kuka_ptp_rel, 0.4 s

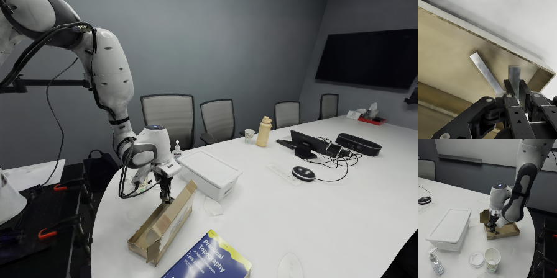R joints -3 41 -5 -131 -16 177 34, 508 -66 77, 7 -7 -99, 44 90 -3, 13. Camera 350 -624 648, 48 77 -42, 86 -50 6

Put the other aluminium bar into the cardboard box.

PTP_REL {A1 0.35, A2 4.31, A3 -0.30, A4 2.49, A5 0.26, A6 1.85, A7 0.27}
GRIP(0.0)
